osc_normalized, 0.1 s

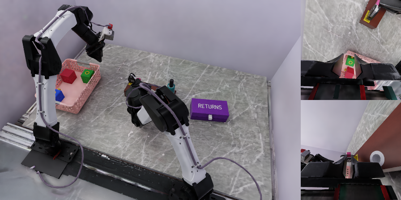R 414 73 92, 100 7 -4, -2 -34 -94, 13. L 452 290 161, 20 -50 -84, -93 -38 0, 39. Camera -211 -204 799, 59 21 -78, 33 -95 -1

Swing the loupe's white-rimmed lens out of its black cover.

[-0.002, -0.002, 0.020, -0.154, -0.015, 0.011, 1.00, 0.000, 0.000, 0.000, 0.000, 0.000, 0.000, 0.10]
